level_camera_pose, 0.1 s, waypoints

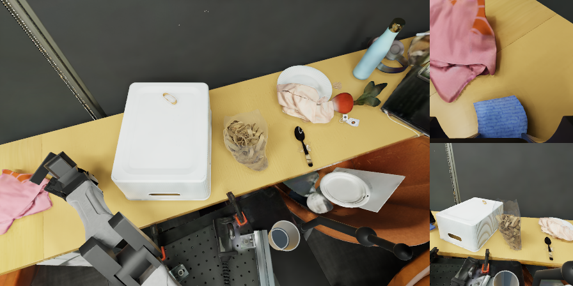R -461 814 244, -68 70 23, 34 1 94, 48. Camera 827, 0 89 45, 100 0 0
R385704311432570523534501594048

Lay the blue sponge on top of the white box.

R384695311432569524534501594046
